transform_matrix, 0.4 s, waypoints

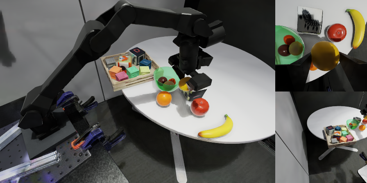R 488 -206 145, 21 -10 -97, -39 -92 1, 55. Camera 73 -383 501, 47 53 -70, 75 -66 0
matrix: 0.898 -0.388 0.206 0.488 -0.376 -0.922 -0.097 -0.206 0.228 0.010 -0.974 0.145; gripper: 0.055

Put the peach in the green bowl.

matrix: 0.900 -0.381 0.213 0.490 -0.367 -0.925 -0.101 -0.202 0.235 0.013 -0.972 0.158; gripper: 0.050
